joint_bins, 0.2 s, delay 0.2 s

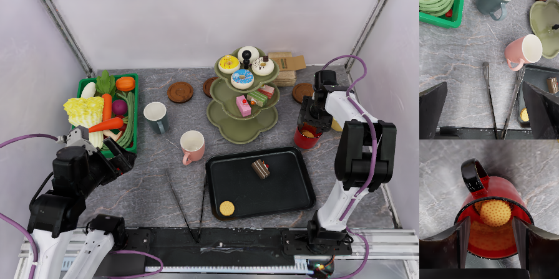R joints -4 104 74 -39 5 10, 381 -333 77, 35 -9 -93, -25 -97 0, 52. L joints -9 26 47 -55 -3 -34, 176 267 230, 83 -8 -55, 22 -87 45, 92. Camera -167 -26 940, 50 5 -86, 2 -100 -5

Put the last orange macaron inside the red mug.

135 121 140 108 126 128 142 128 128 128 128 128 128 253
